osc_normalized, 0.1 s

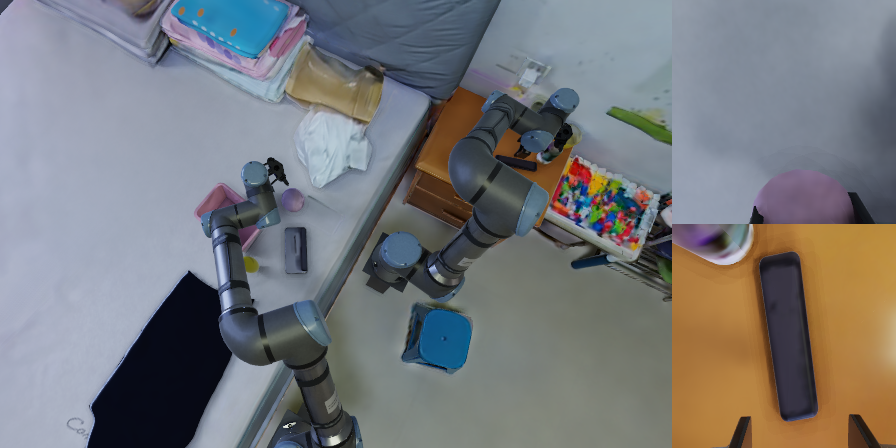R -209 -906 104, 0 0 -100, -16 99 0, 58. L 544 -328 64, 24 -11 -97, -88 41 -26, 47. Camera 46 -6 1445, 13 -24 -96, -88 -48 0

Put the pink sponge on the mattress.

[0.000, 0.000, 0.000, 0.000, 0.000, 0.000, -0.32, 0.001, 0.000, 0.002, 0.000, 0.000, 0.000, 0.82]
